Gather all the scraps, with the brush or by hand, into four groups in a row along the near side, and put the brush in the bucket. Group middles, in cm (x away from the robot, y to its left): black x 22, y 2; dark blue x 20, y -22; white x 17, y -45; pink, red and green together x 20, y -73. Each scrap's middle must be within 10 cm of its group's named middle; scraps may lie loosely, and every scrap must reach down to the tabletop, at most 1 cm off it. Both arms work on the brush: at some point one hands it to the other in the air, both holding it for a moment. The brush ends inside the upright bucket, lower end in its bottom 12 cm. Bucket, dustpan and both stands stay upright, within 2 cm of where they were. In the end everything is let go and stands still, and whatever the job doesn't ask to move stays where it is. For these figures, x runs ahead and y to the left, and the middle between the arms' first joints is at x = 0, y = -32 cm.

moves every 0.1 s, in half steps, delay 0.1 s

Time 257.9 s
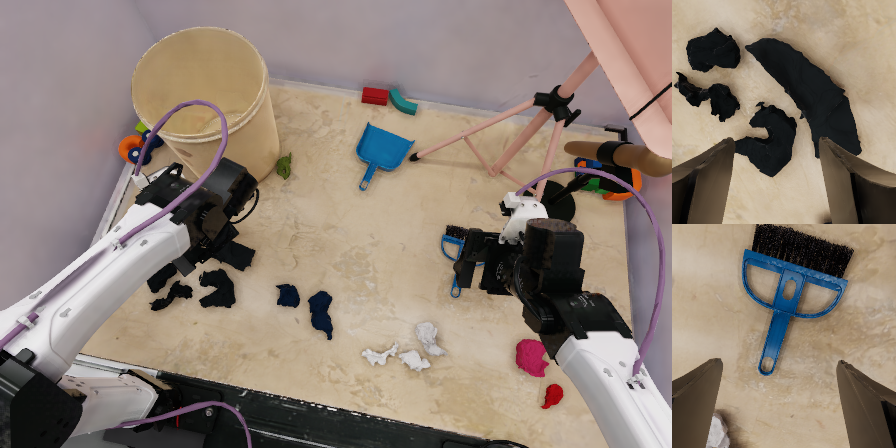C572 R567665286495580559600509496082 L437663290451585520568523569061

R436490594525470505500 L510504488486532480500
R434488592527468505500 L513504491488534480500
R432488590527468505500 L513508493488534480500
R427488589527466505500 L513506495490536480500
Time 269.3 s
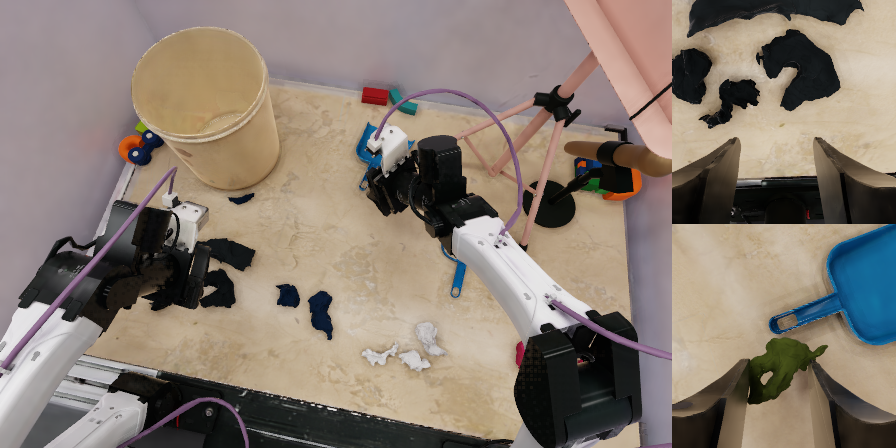C572 R523667326445559559574501568041 L434661274506595529596503471051

R581412497523514502500 L518492543509534515492
R567414501523512502500 L516490542509530513492
R570410503523512502500 L518490541509530513492
R569412499522512500500 L516490542509530513492
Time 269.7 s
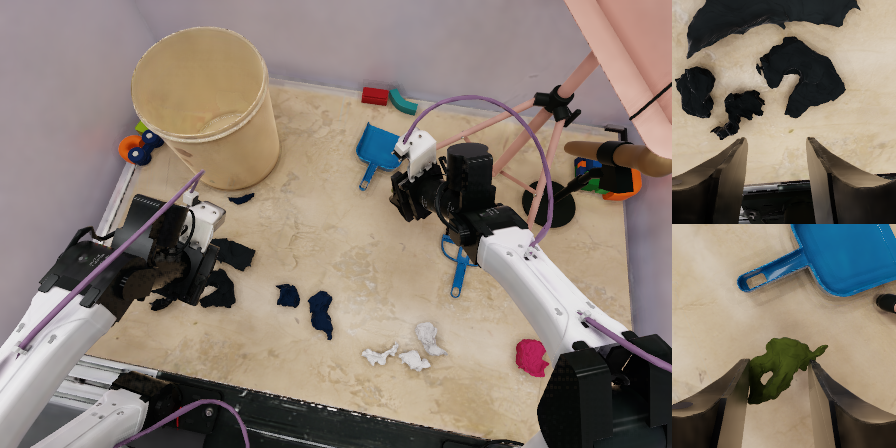C572 R534666323451561563579500562041 L435663277504596528591508459041

R581420487518514501500 L518490543509534515492
R568422491518512501500 L518490539509530513492
R569424489518512501500 L518490539509530513492
R568426483518512501500 L518490539509532513492
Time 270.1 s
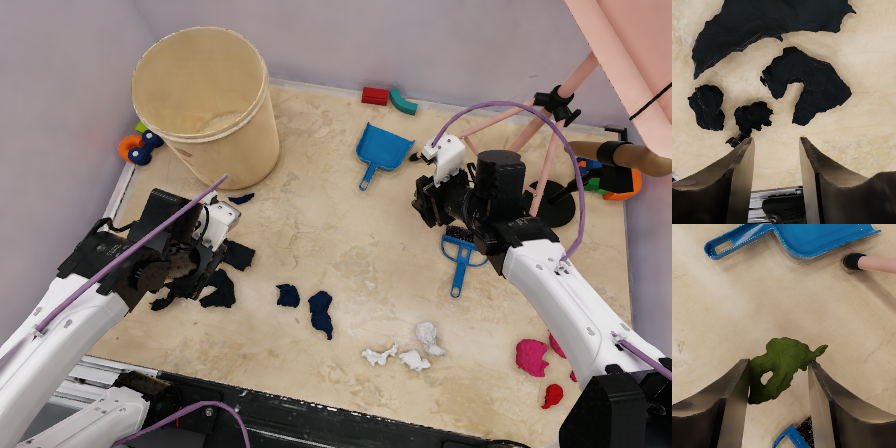C572 R545664319457562566583499556041 L437664279501596527584513448030

R576432473516514499500 L518492541507536513492
R564430482518512501500 L517492537508530511492
R564428482520512500500 L517492537508530511492
R563432476518512501500 L520490539509532513492
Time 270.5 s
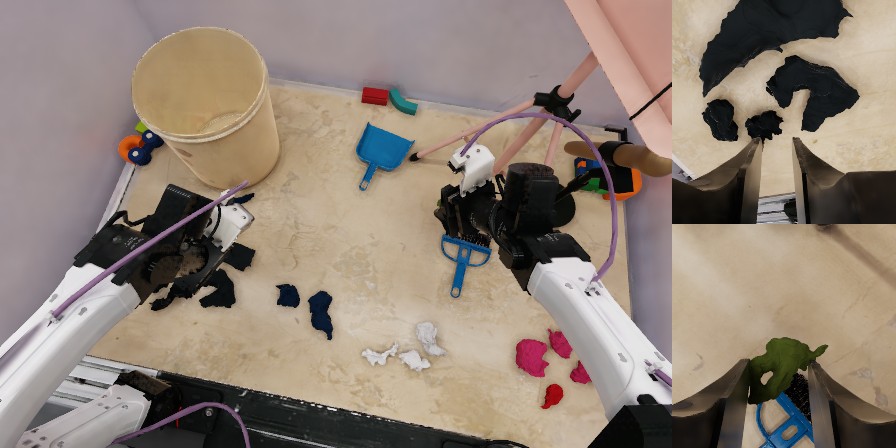C572 R556663313463564567587499549041 L438665282500596526576517437020

R571436466516514501500 L522492541507536513492
R561434478518510501500 L519490537506530511493
R558434475520510500500 L517492537506530511494
R553438468518510501500 L517490537507532513495
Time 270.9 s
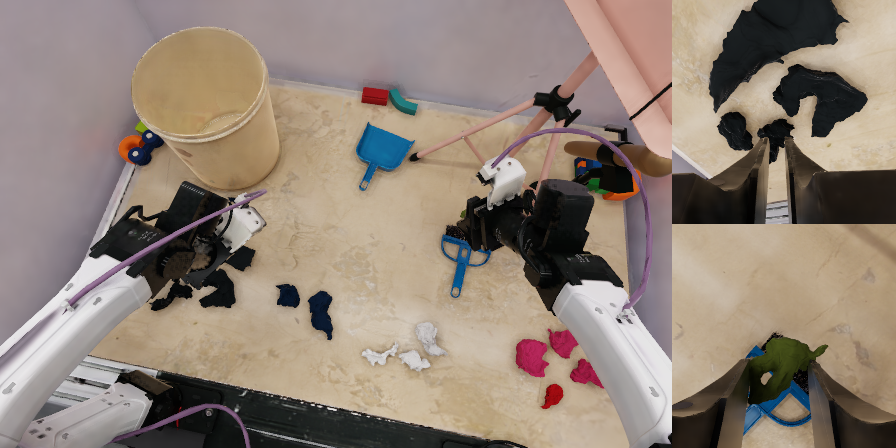C572 R566662307469565570591499542041 L439665284498597526566521428009

R558444454516512501500 L522492539505536513500
R549440468519508503500 L521492535504530511500
R547440467521508502500 L519492535504532511500
R543444461519508503500 L519492535504532511500
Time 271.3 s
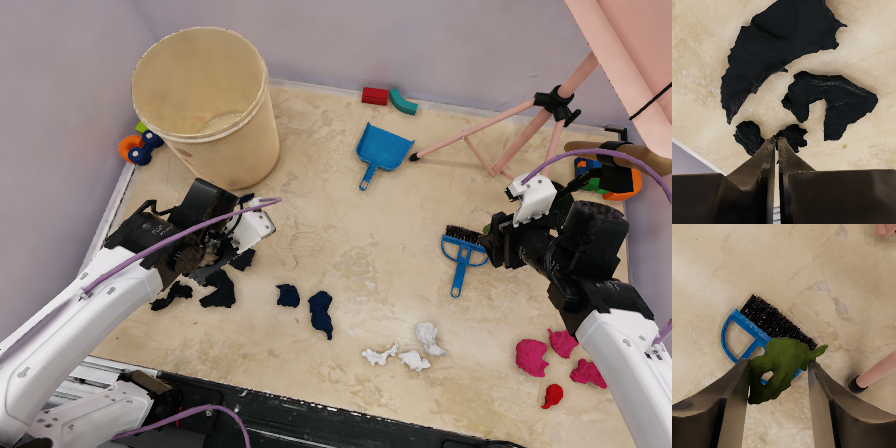C572 R575661299476565572594498534041 L440666287496597525555523420002

R549450448517510503500 L522494539505536513500
R538446464519506503500 L521494535504530511500
R536446463521506502500 L521494535504532511500
R533452457519506503500 L521494535504534511500
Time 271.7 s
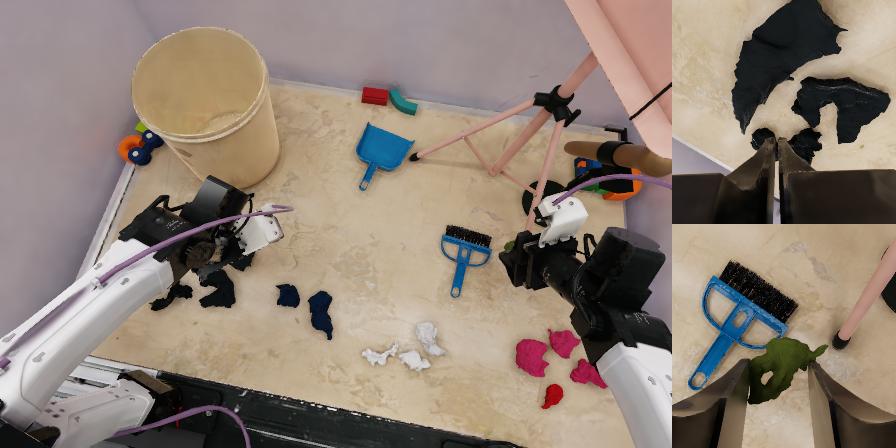C572 R583660290481565574597499526041 L441667289494597524543525413002

R540458442517508503500 L523494536505538513500
R533454457518506501500 L521492533504530511500
R529456458520504500500 L521492533502532512500
R526462452518504501500 L521492535502532512500
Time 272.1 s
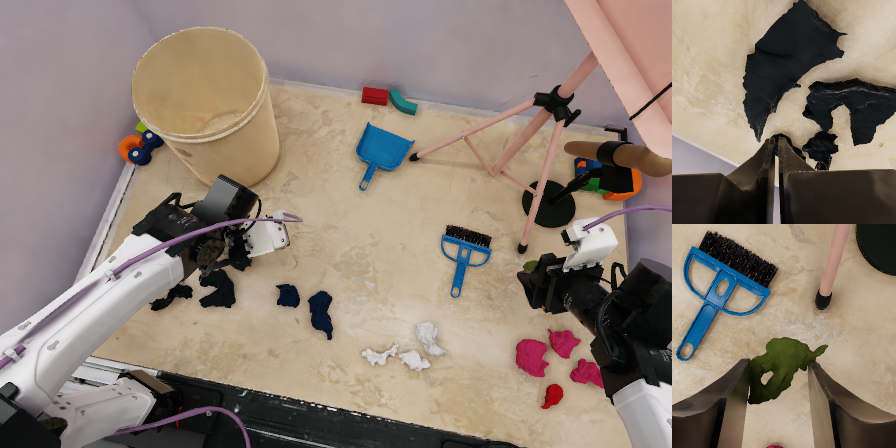C572 R590659280487564576598499517041 L442668291492597524529525408002

R531468437516508501500 L523494534503538514500
R524464457518506501500 L522496528502530512500
R520466457518504499500 L522496528502532512500
R520472453518502501500 L522494532500534512500
